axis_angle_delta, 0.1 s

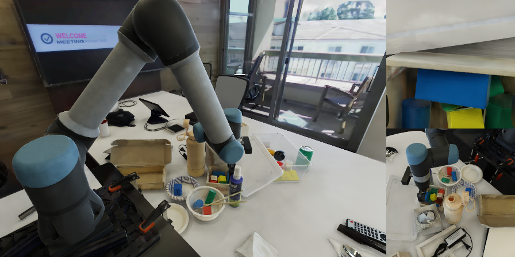R 593 -99 85, 10 2 -99, -76 -65 -9, 85. Camera -10 -479 645, 62 64 -44, 71 -70 -2

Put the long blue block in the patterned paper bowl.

position: 0.1 -0.1 -0.5; rotation: -0.84 -0.40 0.37 2.5; gripper: 7.0
